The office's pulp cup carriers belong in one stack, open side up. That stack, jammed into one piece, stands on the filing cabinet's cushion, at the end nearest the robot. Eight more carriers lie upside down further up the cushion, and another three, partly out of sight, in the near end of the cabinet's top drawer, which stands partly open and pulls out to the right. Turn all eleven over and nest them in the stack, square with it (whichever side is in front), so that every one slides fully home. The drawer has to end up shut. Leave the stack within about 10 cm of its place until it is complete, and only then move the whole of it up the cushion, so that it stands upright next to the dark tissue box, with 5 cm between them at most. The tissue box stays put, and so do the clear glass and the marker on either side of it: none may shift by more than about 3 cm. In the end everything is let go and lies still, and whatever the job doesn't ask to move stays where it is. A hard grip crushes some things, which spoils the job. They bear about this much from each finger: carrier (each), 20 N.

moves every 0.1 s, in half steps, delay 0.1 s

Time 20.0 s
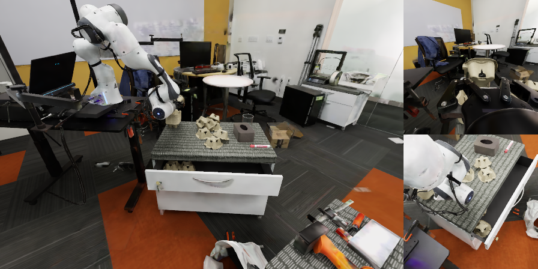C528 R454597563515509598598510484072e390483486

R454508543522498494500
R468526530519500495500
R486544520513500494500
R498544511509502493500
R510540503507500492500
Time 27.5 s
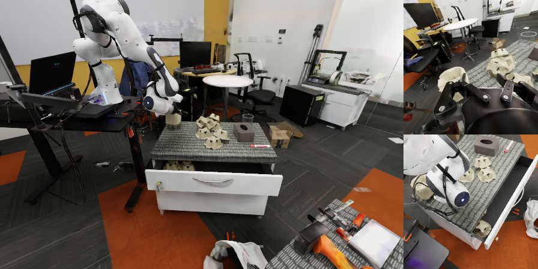C528 R469610545543548576577524441088e393471495

R536490521472538532500
R538490522472538532500
R539492521472538532500
R543492521473538530500
R549494519474540529500
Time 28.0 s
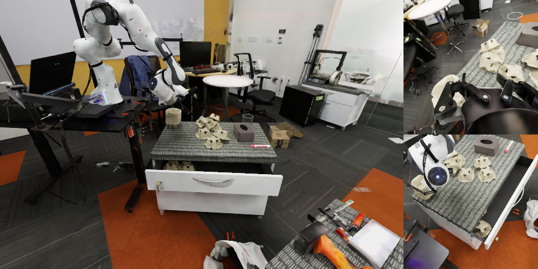C528 R475611548546571553556523421088e399464508

R555496516474540529500
R560500517474540529500
R562504518475540527500
R564512517475542527500
R549516511483532518500
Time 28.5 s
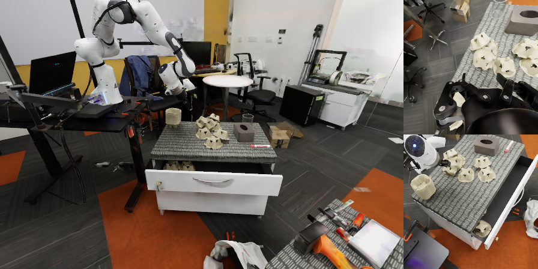C528 R483610552541587528532515407088e407464523

R545524510483530518500
R540530503485528517500
R539532500485528517500
R535530500490522513500
R530532501491520511500
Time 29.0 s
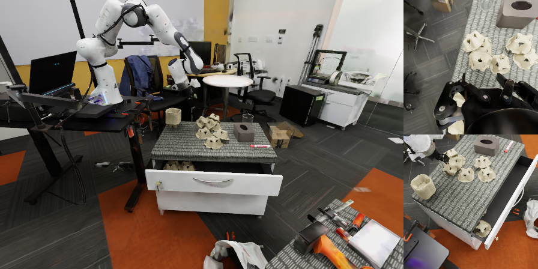C528 R488611554535593512518506402088e413468535

R528532500491520511500
R526532499491522511500
R526532504491522511500
R526532506491522511500
R522528506494516510500
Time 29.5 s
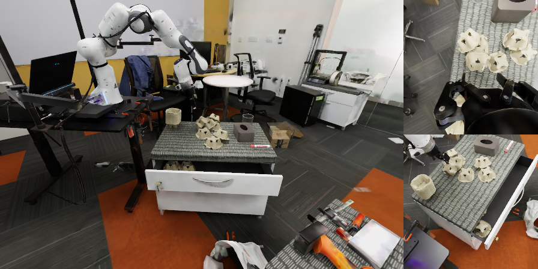C528 R490613554529596502509500400088e418474539

R519524504497512505500
R515522502501510503500e515532514
R512518500502508501500
R510514499
R512512503
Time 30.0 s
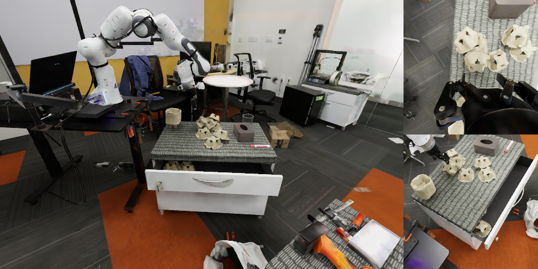C528 R492615554527596499504498400088e420479542

R510510503
R506510501
R503506499
hold
hold
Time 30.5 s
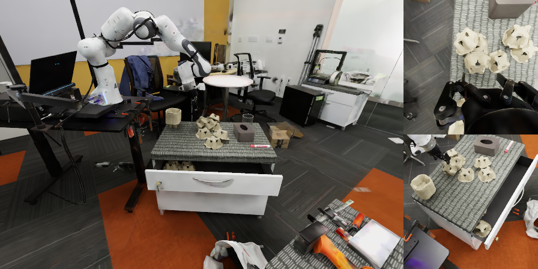C528 R493617554527596500503499400088e421480543

hold
R499496502
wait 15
R496500500
R506518501
R518534501501500503500
R527552502
R535568504
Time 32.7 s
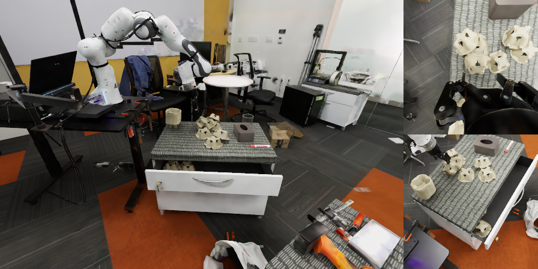C528 R494617554527596500503499400088e421482543

R531562502
R530566501500500504500
R528560500
R528558500
R524548498
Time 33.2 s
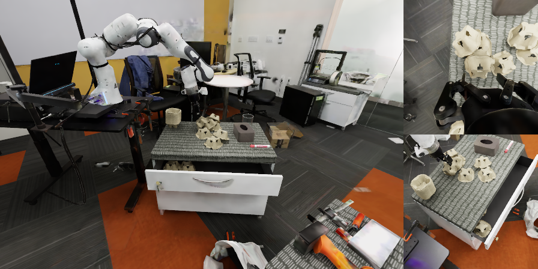C528 R497626555525597500503499400088e424491543

R524544495
R521540496499498502500e511558509
R521538496e510558511
R516534496
R517534494
